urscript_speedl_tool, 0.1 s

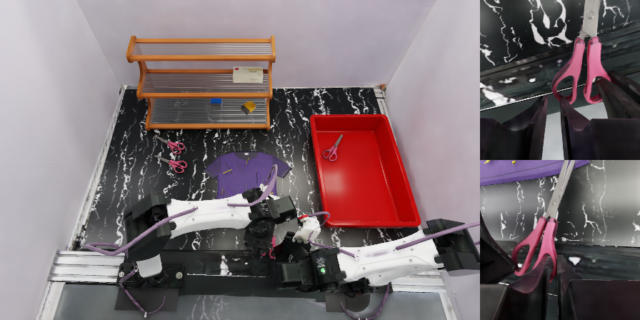R 111 878 214, -26 66 71, 92 39 -2, 7. L 50 873 216, 11 99 3, 95 -10 -28, 14. Camera 947, -1 86 51, 100 1 0

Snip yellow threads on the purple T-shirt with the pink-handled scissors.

speedl(in_tool([0.000, 0.000, 0.000, 0.00, 0.00, 0.00]), a=5) # right
rq_move(255) # right
speedl(in_tool([-0.003, 0.004, 0.001, -0.10, 0.02, 0.09]), a=5) # left
rq_move(214) # left
